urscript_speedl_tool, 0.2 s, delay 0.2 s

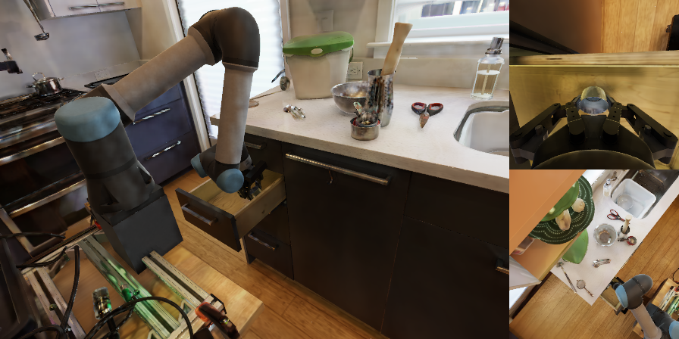R -87 637 893, 16 97 18, -64 23 -73, 48. Camera 369, -7 51 86, 99 13 0

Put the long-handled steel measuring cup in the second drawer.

speedl(in_tool([0.000, 0.003, -0.002, 0.00, 0.01, 0.00]), a=5)
rq_move(74)
